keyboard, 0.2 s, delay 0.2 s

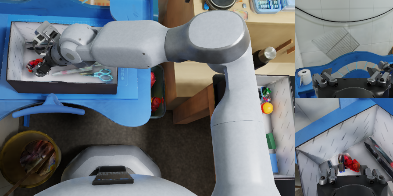R -259 851 284, -57 82 6, 42 23 88, 53. L -334 579 249, 23 26 94, 97 0 -24, 90. Camera 906, 13 97 21, 99 -13 0

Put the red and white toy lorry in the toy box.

R> d5 r48 s2 x41
